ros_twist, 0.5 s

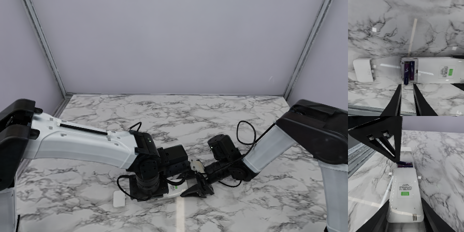R 209 -27 13, -17 87 -47, 98 19 0, 54. L 166 73 44, 21 5 -98, 20 -98 -1, 20. Camera -166 2 638, 76 0 -65, 1 -100 1

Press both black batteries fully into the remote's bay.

right_twist: {linear: {x: 0.000, y: 0.000, z: 0.000}, angular: {x: 0.00, y: 0.00, z: 0.00}}
right_gripper: {position: 0.014}
left_twist: {linear: {x: -0.005, y: -0.001, z: -0.016}, angular: {x: 0.00, y: 0.02, z: 0.00}}
left_gripper: {position: 0.005}
